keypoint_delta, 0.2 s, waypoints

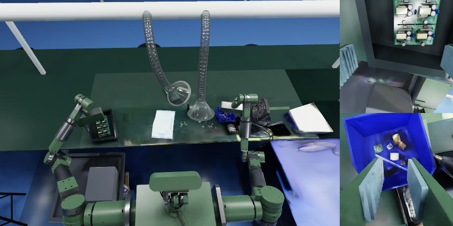R 415 1159 807, 5 94 33, 99 0 -16, 25. L -456 1137 672, 0 100 0, 94 0 35, 86. Camera 1258, 1 82 57, 100 -1 0

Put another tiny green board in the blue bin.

R499495480504499499495500500 L500500500
